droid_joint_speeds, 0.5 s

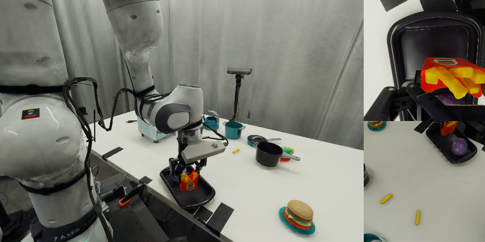R joints -2 1 2 -165 2 166 -79, 351 -4 85, 0 0 -100, -97 23 0, 73. Camera 25 -382 513, 57 73 -37, 78 -62 -1

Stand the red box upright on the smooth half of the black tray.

[-0.01, 0.12, 0.01, 0.02, 0.00, 0.10, 0.00, 0.63]
